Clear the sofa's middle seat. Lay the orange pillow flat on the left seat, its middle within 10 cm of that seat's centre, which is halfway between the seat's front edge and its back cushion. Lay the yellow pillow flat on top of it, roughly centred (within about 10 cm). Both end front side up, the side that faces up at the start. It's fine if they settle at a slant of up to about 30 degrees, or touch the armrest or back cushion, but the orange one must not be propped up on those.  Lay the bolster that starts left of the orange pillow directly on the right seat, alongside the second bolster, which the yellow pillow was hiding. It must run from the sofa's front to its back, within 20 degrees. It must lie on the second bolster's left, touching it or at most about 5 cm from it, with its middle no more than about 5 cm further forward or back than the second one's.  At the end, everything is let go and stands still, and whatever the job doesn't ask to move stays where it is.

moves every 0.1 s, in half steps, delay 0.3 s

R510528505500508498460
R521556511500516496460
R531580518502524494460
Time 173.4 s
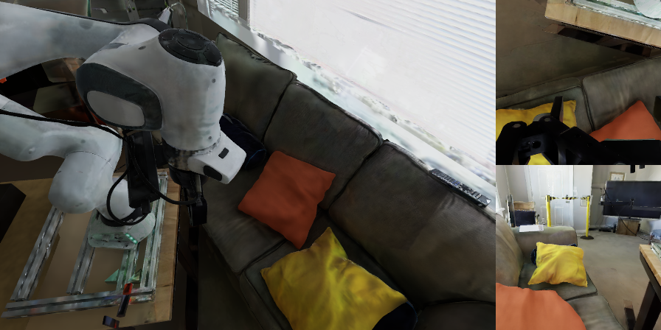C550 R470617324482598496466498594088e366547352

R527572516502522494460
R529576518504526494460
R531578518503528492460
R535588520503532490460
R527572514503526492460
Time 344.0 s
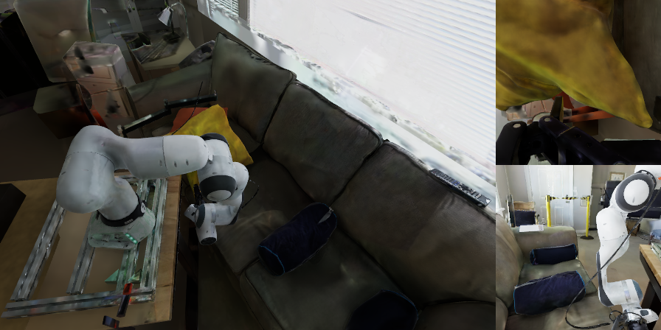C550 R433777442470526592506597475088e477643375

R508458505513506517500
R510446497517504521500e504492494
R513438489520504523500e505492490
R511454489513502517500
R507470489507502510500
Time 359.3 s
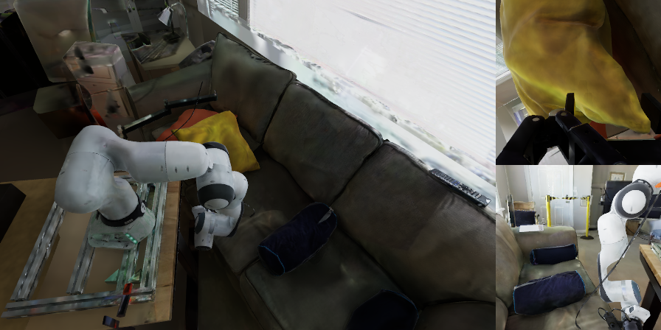C550 R448772442494509599454588489058e476648370

R500498502502500500460
R500500502500500500468
R498506500498500500469
R496506500498500498470
R496506500498500498470
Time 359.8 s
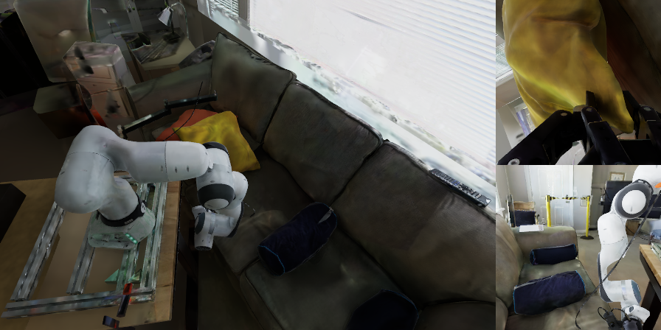C550 R448771442495508600454588491030e476649370

R496506500
R496506500
R496506500
R496506500
R496506500
R496506500
R498506500
R498504500
R498504500
R498504500
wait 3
R502480500497498490490
R506458500495496480490
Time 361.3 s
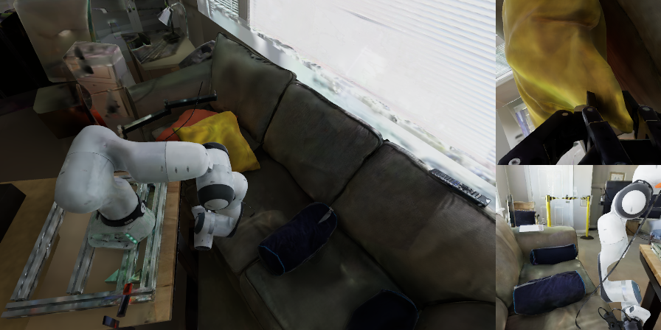C550 R448772442495508600455589490029e476648370

R510436499492492472490
R514414499492490468490
R520402497490486467490
R522394497490486465490
R524390494490484467490
R522390497492482466490
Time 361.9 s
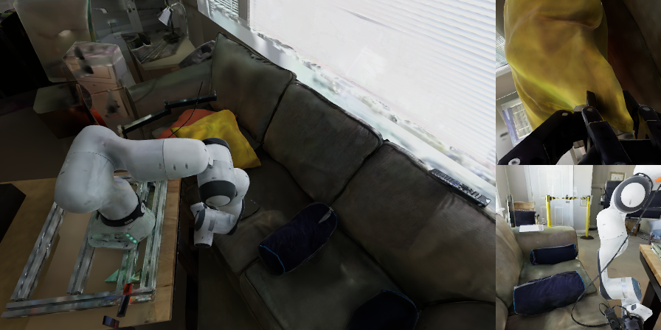C550 R450767443494513599467593486029e478640370

R514412497494486476490
R506434498497490486490
R500454498499494492490
R496468496
R496474496
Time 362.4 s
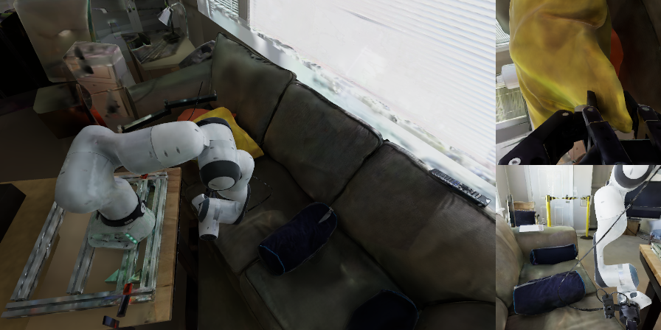C550 R454754442490520597484596478028e481624372

R498476496
R500476498
R502480498
R504484500
R504490500
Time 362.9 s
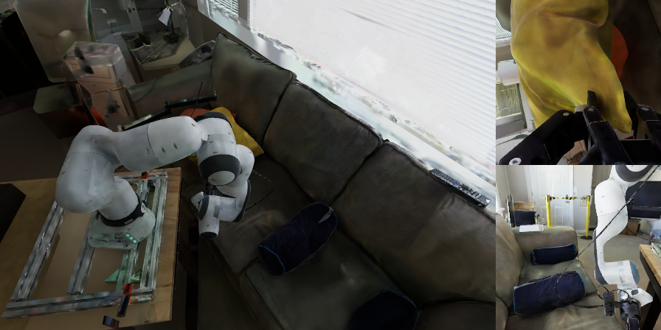C550 R453752442489521597486597478028e480620373

R504496500
R504500500
R504502500
R504502500
R504502500
